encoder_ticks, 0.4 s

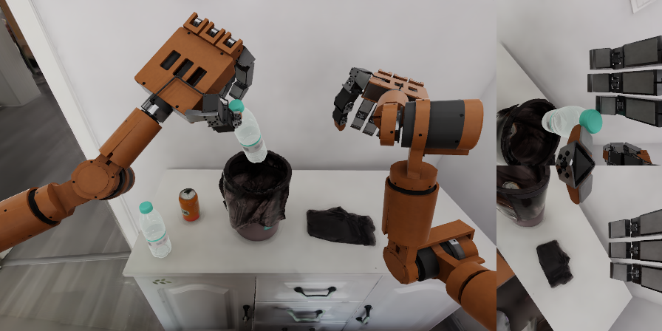R joints 153 -90 -100 -105 -40 93 24, 610 -365 381, 6 37 -93, -2 93 37, 63, tips -134 -47 135, -162 -118 133, -143 -149 130, -118 -174 117. L joints -160 -76 -19 92 -111 26 -108, 572 -45 475, 46 -19 -87, 88 3 47, 27, tips -134 62 126, -134 106 124, -98 120 122, -73 143 110. Torso joints 513. Base. Head -8 38. Camera 81 -9 695, 78 -11 -62, -14 -99 1
3792,1026,905,857,1590,3106,2324,63,-134,-47,135,-162,-118,133,-143,-149,130,-118,-174,117,229,1185,1831,3092,782,2341,815,27,-134,62,126,-134,106,124,-98,120,122,-73,143,110,513,0,0,2048,1957,2481

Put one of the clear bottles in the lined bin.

3792,1026,905,857,1590,3106,2324,63,-134,-47,135,-163,-118,133,-143,-150,129,-118,-175,117,230,1171,1838,3051,824,2336,769,26,-134,62,127,-134,106,124,-97,120,122,-73,143,110,513,0,0,2048,1958,2480
